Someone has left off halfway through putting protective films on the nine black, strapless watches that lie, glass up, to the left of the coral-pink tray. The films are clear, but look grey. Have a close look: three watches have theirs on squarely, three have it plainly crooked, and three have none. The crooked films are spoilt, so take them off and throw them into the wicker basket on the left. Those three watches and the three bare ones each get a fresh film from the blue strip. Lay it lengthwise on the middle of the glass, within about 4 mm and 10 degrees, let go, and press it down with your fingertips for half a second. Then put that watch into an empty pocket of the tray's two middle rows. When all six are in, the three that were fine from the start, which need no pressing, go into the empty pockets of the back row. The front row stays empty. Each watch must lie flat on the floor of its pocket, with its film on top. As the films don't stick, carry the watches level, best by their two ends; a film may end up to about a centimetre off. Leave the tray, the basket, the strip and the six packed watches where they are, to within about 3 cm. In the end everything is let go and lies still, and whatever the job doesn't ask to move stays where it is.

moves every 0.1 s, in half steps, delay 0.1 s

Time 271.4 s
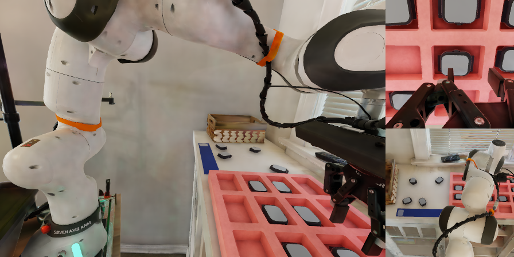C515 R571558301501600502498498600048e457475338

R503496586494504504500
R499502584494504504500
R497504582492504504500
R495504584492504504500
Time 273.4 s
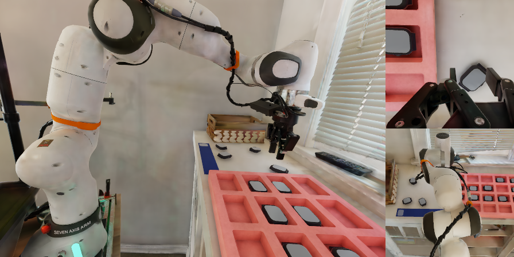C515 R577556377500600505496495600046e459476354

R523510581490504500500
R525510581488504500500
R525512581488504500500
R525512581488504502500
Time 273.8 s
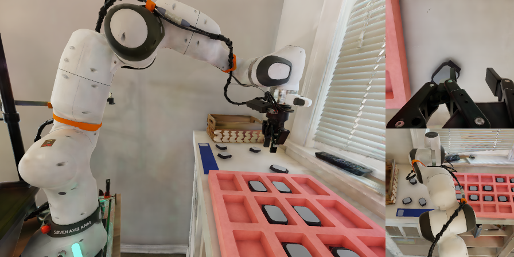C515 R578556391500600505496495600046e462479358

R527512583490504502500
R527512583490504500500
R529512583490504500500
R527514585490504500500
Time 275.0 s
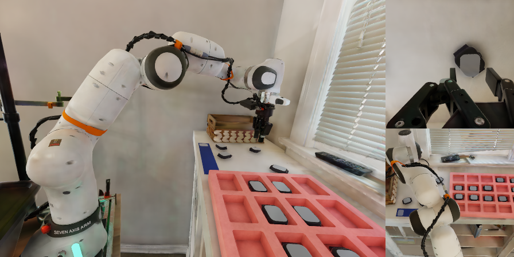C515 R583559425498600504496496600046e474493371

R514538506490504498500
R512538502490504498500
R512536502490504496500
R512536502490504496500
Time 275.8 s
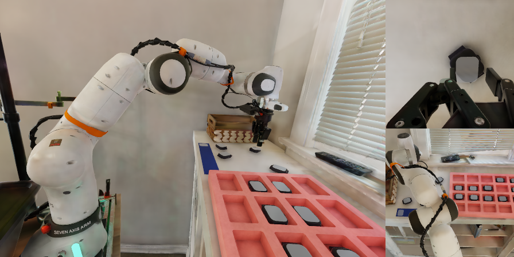C515 R583565426497600504496496600046e476496373

R508528498492504494500
R508524498492504496500
R506522498492504496500
R506520498492502496500
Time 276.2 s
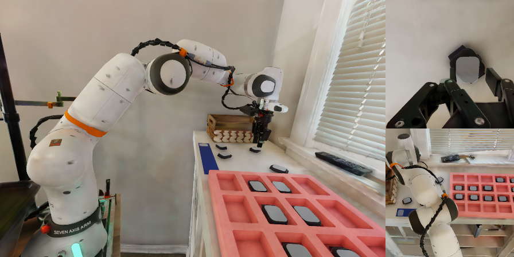C515 R584566426497600504496496600046e476496373

R506520498492502496500
R506518498492502496500
R504514498494502496500
R504508498
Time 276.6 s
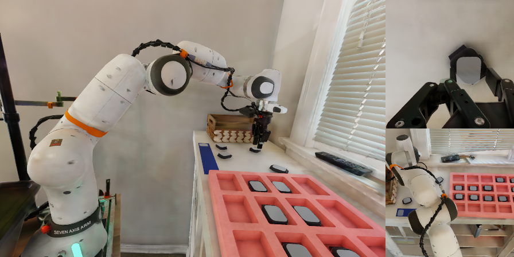C515 R584568427499600501497499600046e476497374

R502500496
R502496494
R500496494
R500496496
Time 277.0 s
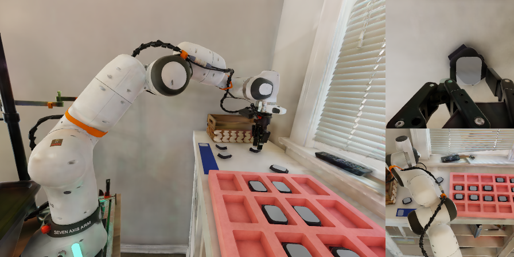C515 R585569426500600500497500600046e476497374

R498496498
R496496500
R496496502
R496496500
R498498500
hold
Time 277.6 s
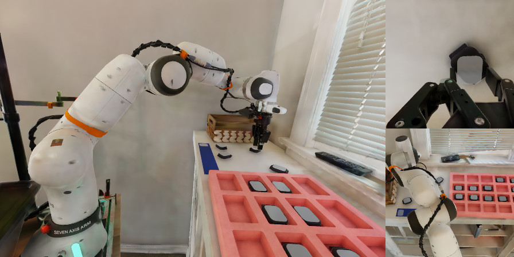C515 R585568426500600500497500600046e476497374

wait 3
R496504500500496502500
R494510500500494502500
R494512500502494502500
R496514500
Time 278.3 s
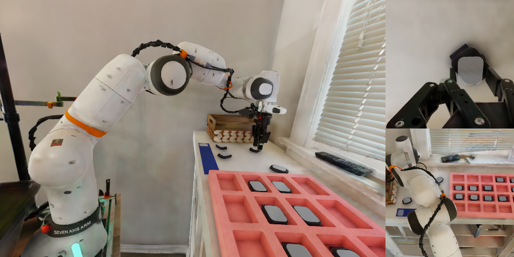C515 R584569426499600499496501600046e476497374

R498510502
R498508502
R498506502
R498506502
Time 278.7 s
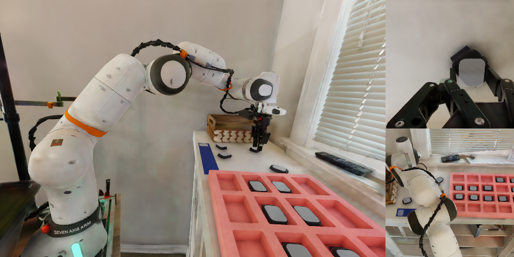C515 R584570426500600499496501600046e476496374

R498506502502498500460
R498506502502498500460
R498508502500498502460
R498510498500498502466
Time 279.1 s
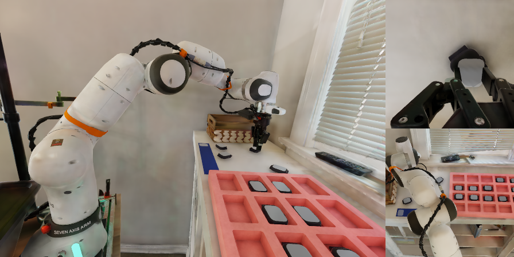C515 R584570426500600500495500600034e475496374

R498510498500498502466
R498508498500498502466
R498508498
R498508498
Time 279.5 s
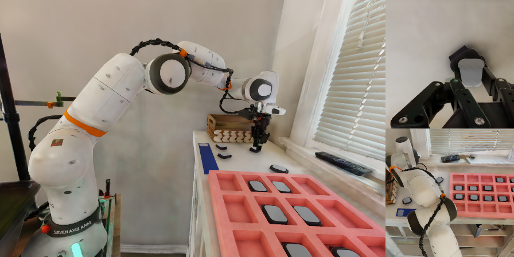C515 R584570426500600500494500600034e475496374

R498508498
R498508498
R498508498
R498508498
R498508498
R498508498
R498508498
R498508498
R498508498
R498508498
R498494498
R498480498
R498450498502506502490
R498418498506512502490
R500376500510520502490
R500350504512526500490
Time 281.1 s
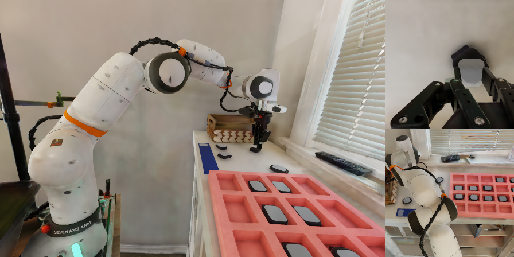C515 R584565425500600501496499600034e475495373

R498338514514528500490
R497340522514530500490
R485374546514528500490
R476408565512526500490
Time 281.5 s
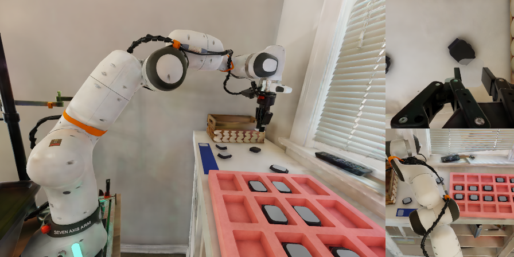C515 R583543425501600506507493600034e474493372

R472440577510524500490
R461464589510522500490
R455476595510522500490
R453482593510522498490
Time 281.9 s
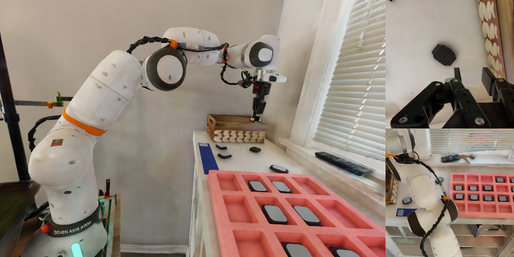C515 R579535435502599511517489598034e473493374

R451484592510524498490
R447486590512524498490
R447486586512524498490
R445488586512524498490
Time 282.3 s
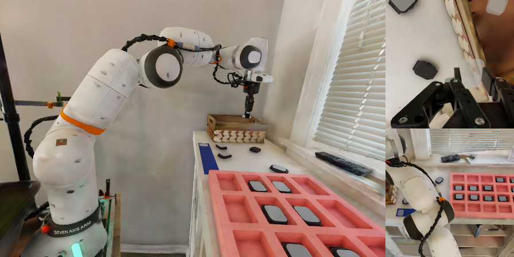C515 R572534449505599515525485596034e469491377

R443488586510524498490
R445488584510522498490
R445494584510522498490
R447500584510522496490
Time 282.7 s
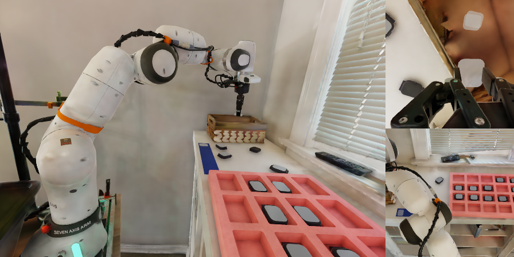C515 R564534463508598519534480592034e464488379

R451504580510522496490
R458526567510524496490
R466548551508524494490
R475558535506524494490
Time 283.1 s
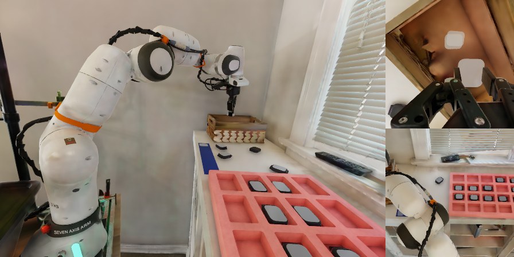C515 R558539475511597523542474587034e460487381

R481568517506524494490
R488564506506524494490
R492556498506522494490
R492530494504516494490
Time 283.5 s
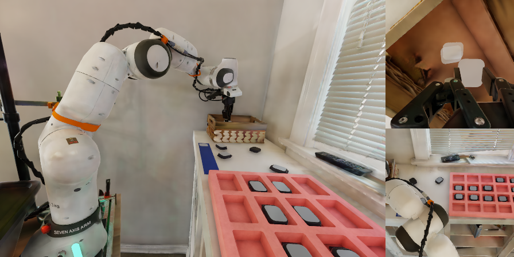C515 R556552478515596525549471582035e457485380

R494520496504516494490
R494512498504518494490
R496510500504518492490
R498510502504516492490
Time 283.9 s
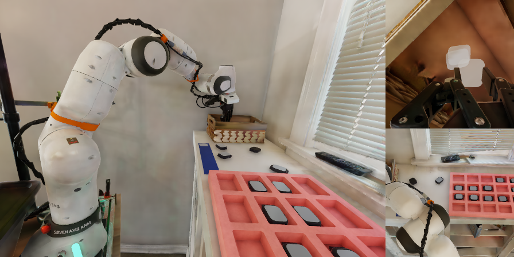C515 R556558477518595527553468578035e456483379

R500502502502514494490
R500498502502516494490
R502496502504518492490
R504496504506520492490
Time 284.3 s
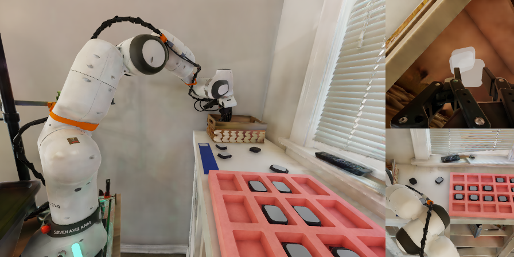C515 R555562477521594527557466575035e455482379

R502494504504516492490
R502492502504516494490
R502490504504516494490
R504486504502512494490
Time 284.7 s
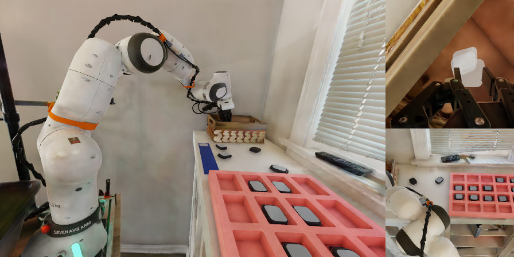C515 R555564476524593528560463571035e454482379

R504482504502510494490
R504480506500508496520
R504478506500506496520
R506478508500506496520
